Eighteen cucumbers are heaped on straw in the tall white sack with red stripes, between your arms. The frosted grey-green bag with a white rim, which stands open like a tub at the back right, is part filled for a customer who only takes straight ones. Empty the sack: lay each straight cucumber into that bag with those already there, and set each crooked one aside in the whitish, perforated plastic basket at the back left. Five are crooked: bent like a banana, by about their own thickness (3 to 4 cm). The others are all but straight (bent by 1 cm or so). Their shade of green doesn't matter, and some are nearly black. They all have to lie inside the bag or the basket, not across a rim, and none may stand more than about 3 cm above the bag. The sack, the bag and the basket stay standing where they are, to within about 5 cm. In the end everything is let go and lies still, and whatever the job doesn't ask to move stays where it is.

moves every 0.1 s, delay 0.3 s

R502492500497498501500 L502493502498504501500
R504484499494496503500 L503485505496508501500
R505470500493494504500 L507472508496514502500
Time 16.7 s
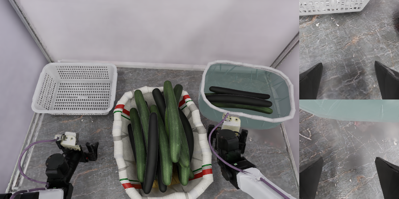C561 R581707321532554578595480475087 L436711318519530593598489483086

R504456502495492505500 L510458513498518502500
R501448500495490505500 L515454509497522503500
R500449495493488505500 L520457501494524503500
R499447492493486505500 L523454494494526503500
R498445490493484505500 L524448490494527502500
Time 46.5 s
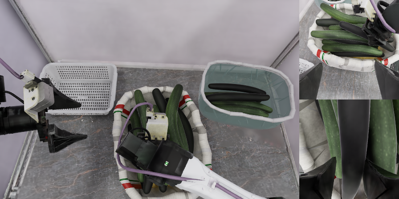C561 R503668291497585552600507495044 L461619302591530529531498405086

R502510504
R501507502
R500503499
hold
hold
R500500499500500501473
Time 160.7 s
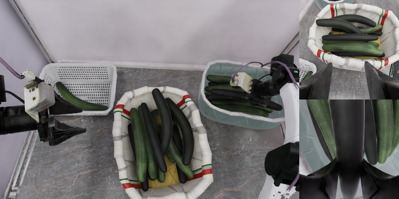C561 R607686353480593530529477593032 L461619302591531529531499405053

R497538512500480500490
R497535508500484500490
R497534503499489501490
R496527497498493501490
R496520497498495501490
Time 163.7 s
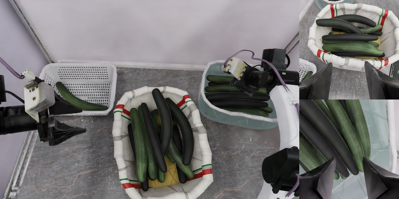C561 R595672367484578561551454573045 L461619302591531529531499405053

R501478499508525506500
R504483497505519504500
R507485496503513502500
R507487494502510500500
R506488494502508500500
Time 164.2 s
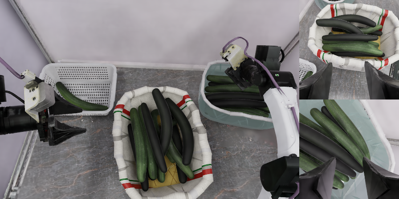C561 R591666369494570571571453552045 L461619302591531529531499405053

R506488494501508499500
R504489494501506499500
R503491495501504499500
R500495497
R499498498
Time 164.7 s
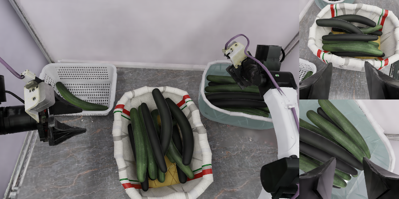C561 R593664369499569573575452546045 L461619302591531529531499405053

R499502499
R499503499
R499503499
R499503500
R499502500
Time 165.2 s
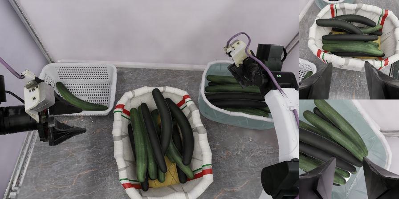C561 R593662368501568574575451544045 L461619302591531529531499405053

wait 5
R489500495498501502500
R479500489496503505500
R467499482494504508500
R461497477494506510500
R468496478494507509500
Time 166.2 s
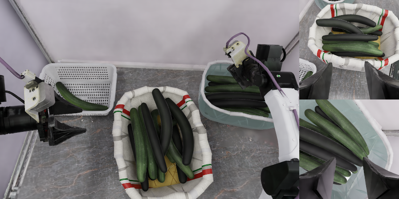C561 R591663367500570572576453546045 L461619302591531529531499405053

R470494475494508509500
R471492474495508509500
R468491472495508510500
R478491478497507508500
R477493477495507508500
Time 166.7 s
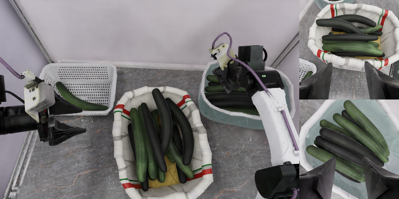C561 R575664361494575566581465547045 L461619302591531529531499405053

R476496476494508508500
R469499473492508509500
R474497477494507508500
R474495477495507508506
R475494476495509509506
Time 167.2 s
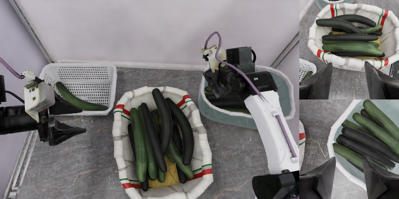C561 R563663353490578561586476545045 L461619302591531529531499405053

R470493473494509510500
R475493477495508508500
R474495476494508508500
R474496476494509508500
R470496473493509509500
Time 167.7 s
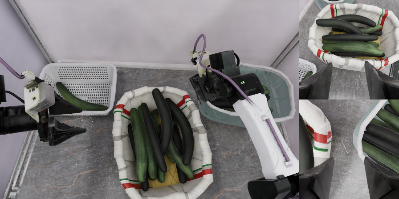C561 R549663345484582556590488543051 L461619302591531529531499405053

R476496478495508507500
R476495477494508508500
R475495477494509508500
R470495473493509509500
R475495478494507507500
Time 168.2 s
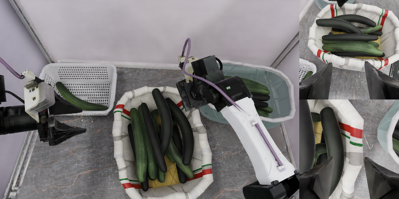C561 R537664338480584550592499539051 L461619302591531529531499405053

R474497477494507507500
R474499477493508507500
R468502474491508508500
R474502478493507506500
R473504478492507506500
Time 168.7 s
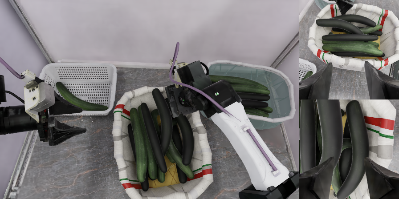C561 R526663330476586546594509532051 L461619302591531529531499405053

R472507478491507505500
R467509475490507506500
R473510480492506504500
R473515481491506503500
R476519484490507502500
